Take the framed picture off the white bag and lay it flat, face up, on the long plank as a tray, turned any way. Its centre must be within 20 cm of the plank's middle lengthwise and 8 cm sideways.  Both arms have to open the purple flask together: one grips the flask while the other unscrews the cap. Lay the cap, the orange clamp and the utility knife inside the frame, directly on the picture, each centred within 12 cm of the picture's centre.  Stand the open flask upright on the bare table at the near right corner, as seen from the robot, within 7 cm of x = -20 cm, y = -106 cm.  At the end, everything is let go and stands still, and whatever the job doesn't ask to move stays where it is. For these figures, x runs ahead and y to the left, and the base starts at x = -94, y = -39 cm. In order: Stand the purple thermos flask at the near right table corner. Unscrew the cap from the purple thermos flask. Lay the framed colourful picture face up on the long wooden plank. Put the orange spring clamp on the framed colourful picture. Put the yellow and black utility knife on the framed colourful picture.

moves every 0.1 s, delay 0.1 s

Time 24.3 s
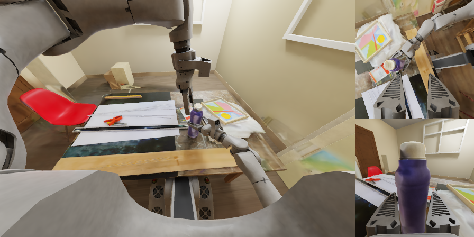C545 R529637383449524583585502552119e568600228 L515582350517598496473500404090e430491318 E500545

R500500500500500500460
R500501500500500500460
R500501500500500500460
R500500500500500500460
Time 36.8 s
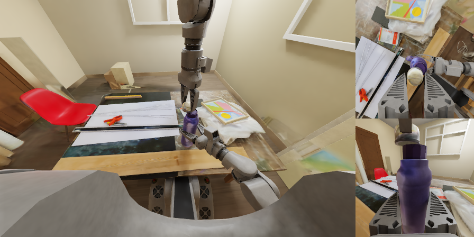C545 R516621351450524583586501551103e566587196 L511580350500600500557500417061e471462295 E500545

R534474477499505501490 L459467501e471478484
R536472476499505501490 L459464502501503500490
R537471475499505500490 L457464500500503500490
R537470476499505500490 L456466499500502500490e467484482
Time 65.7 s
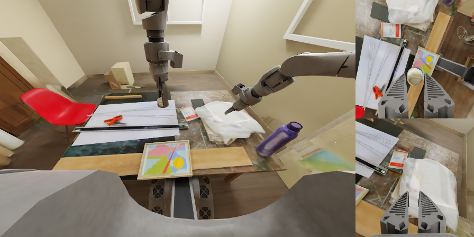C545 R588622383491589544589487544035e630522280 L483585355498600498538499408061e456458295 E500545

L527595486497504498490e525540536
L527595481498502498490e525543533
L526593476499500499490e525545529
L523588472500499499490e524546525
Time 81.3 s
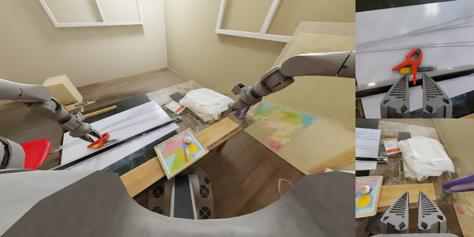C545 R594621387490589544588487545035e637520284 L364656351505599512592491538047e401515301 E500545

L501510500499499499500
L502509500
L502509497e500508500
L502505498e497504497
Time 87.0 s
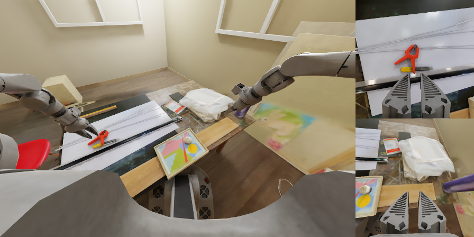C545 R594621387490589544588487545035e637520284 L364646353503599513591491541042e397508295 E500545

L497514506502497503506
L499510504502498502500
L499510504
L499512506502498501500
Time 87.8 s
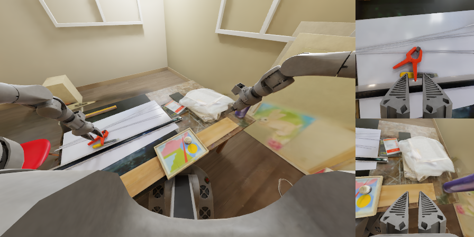C545 R594621387490589544588487545035e637520284 L363656357497598518589495546047e398513296 E500545

L498511504501498502500
L498510504501498502500
L499510504
L499506503
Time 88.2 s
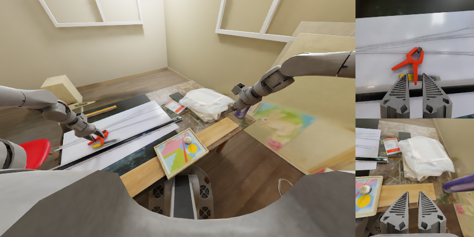C545 R594621387490589544588487545035e637520284 L362661357494598518588496548047e398515297 E500545

L500505503501499501500
L501505504
L501507503e505504506
L500506502e505504507
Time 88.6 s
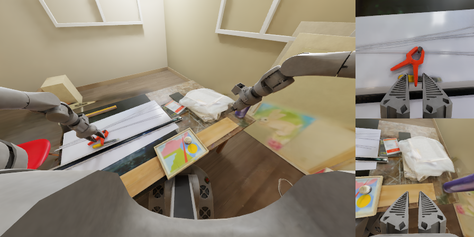C545 R594621387490589544588487545035e637520284 L362663357494598518587497548047e399517298 E500545

L499504504
L499504503
L500505502
L500505502
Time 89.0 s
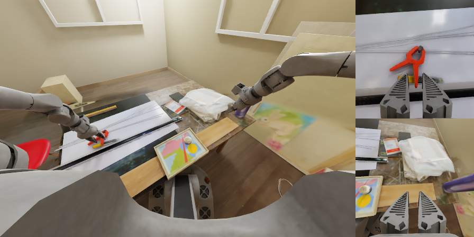C545 R594621387490589544588487545035e637520284 L362665358493598518588497548047e400518300 E500545

L500504503
L500504503
L501504504
L501505504
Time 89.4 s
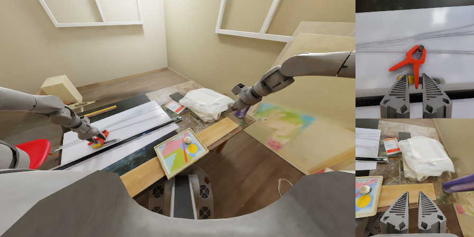C545 R594621387490589544588487545035e637520284 L362667358493598518588497548047e401520301 E500545

L500505504
L500504503
L500503503
L501502503
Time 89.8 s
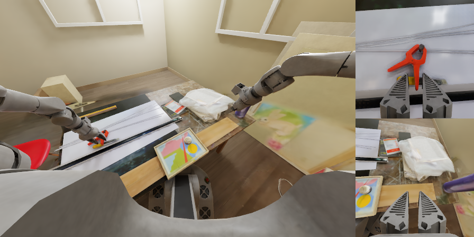C545 R594621387490589544588487545035e637520284 L361669358493598518588497548047e402521302 E500545

L501501503
L501500503
L501500503
L501499503
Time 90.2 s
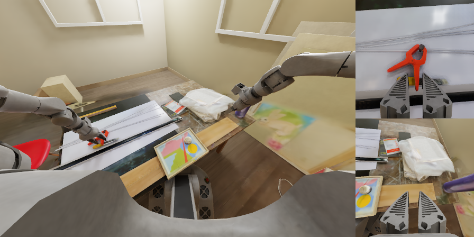C545 R594621387490589544588487545035e637520284 L361669358493598519588497548048e402522302 E500545

L501499503
L501500502
L501500502
hold
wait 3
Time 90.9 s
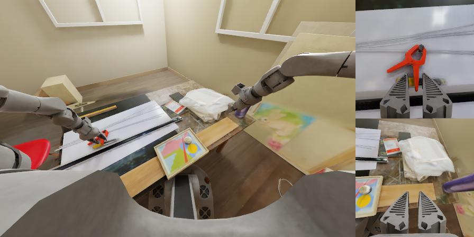C545 R594621387490589544588487545035e637520284 L362669358493598519587497548048e402522302 E500545

L500500500500499500460
L500500500500500500460
L499500499500500501473
L499500499500500501484
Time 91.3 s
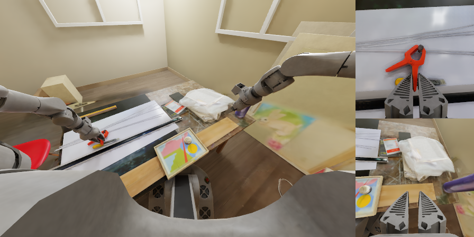C545 R594621387490589544588487545035e637520284 L362669359493598520587496549017e402522302 E500545

L499500499500500500484
L498500499500500500484
hold
hold
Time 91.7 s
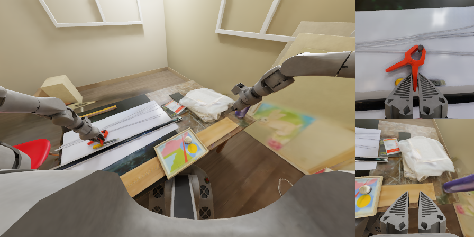C545 R594621387490589544588487545035e637520284 L362669359493598520587496549017e402521301 E500545

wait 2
L500489499
L500477499
L500470503
L500469505
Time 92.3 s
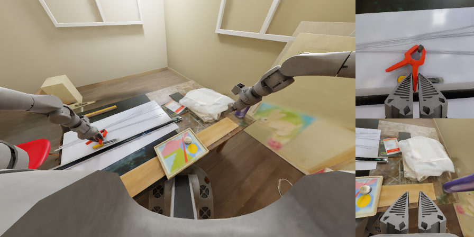C545 R594621387490589544588487545035e637520284 L362664358493598519587497549017e400518299 E500545

L500481504
L500492503
hold
hold
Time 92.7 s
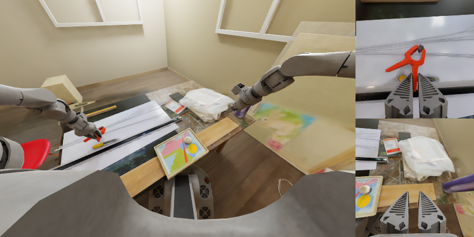C545 R594621387490589544588487545035e637520284 L362658359494598520587496549017e398513296 E500545

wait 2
L504500504500501501490e502500503
L517501514500505501490e505498507
L538501531502510501490e510496514
L557504540503515503490e515494519
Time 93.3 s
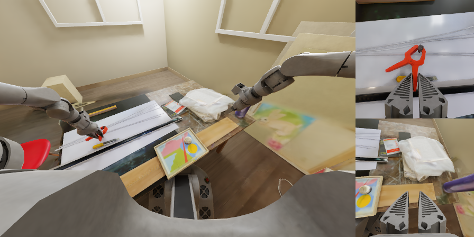C545 R594621387490589544588487545035e637520284 L367658362493598520589497545017e399512298 E500545

L577504545504519503490e520491523
L596502545505521503490e526489526
L610502537505523503490e531488528
L623501525505524501490e535487528
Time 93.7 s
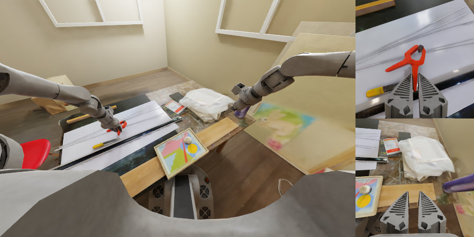C545 R594621387490589544588487545035e637520284 L404660379495596527599501515017e410508308 E500545

L628501507504524501490e539487527
L627500487504524501490e542487525
L621500469503523500490e544488523
L610499453501521499490e546489519
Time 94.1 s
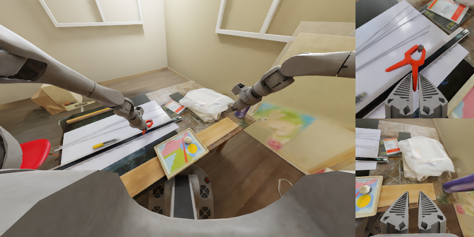C545 R594621387490589544588487545035e637520284 L453661375504595532598503481017e425504318 E500545

L593498441500518499490e545490516
L576497434499516500490e543491512
L558496433499514501490e540493509
L542496437498511501490e535495506
